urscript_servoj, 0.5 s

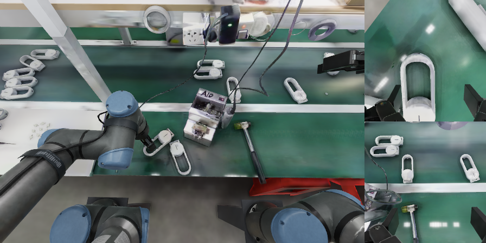R joints -71 -53 -111 -77 82 15, 369 -367 438, 50 1 -87, 1 -100 0, 88. L joints -92 -75 -142 -52 90 -135, 301 167 79, 1 1 -100, 74 67 1, 78. Camera 77 5 762, 42 1 -91, 1 -100 0
servoj([-1.2455, -0.9200, -1.9384, -1.3507, 1.4238, 0.2629]) # right
rq_move(0) # right
servoj([-1.5996, -1.3176, -2.4838, -0.9124, 1.5733, -2.3530]) # left
rq_move(28) # left

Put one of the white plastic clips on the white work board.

servoj([-1.7327, -1.4079, -2.4246, -0.8791, 1.5731, -2.5047]) # left
rq_move(30) # left
